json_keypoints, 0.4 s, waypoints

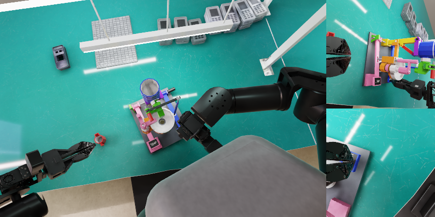R 270 -62 53, 7 1 -100, -56 83 -3, 0. L 275 300 152, 31 -77 -56, -93 -38 0, 0. Camera 168 51 861, 27 -6 -96, -21 -98 0
{"right": {"points": [261.9, -63.4, 173.2, 275.9, -70.8, 53.8, 264.7, -54.2, 53.1]}, "left": {"points": [237.4, 392.1, 218.4, 266.0, 296.1, 151.6, 284.5, 303.6, 151.6]}}

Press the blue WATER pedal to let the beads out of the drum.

{"right": {"points": [261.2, -64.1, 163.0, 274.9, -71.8, 43.6, 263.7, -55.1, 43.0]}, "left": {"points": [237.6, 392.2, 218.2, 266.1, 296.1, 151.4, 284.6, 303.7, 151.4]}}
